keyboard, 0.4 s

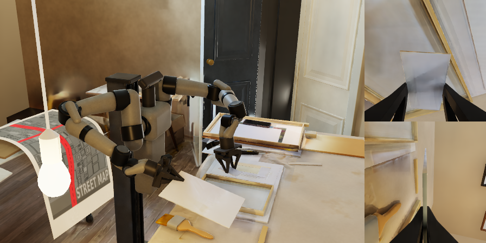R -5 702 1318, 92 26 -28, 24 -97 -10, 3. L 192 746 1495, 14 98 -13, 76 -2 65, 39. Base. Camera 834, 0 34 94, 100 0 0

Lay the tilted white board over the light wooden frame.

R> x3 L> a1 r2 s15 x39
